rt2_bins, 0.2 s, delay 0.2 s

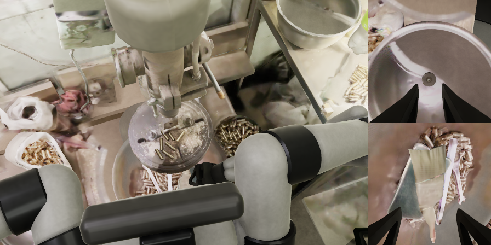R 194 -112 163, 9 54 -84, 8 83 55, 63. L 222 381 204, 14 -44 -89, -96 -30 -1, 27. Camera -78 -10 1203, 42 -8 -91, -19 -98 0

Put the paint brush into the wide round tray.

0 142 104 147 125 131 128 74 128 128 128 128 128 128 177
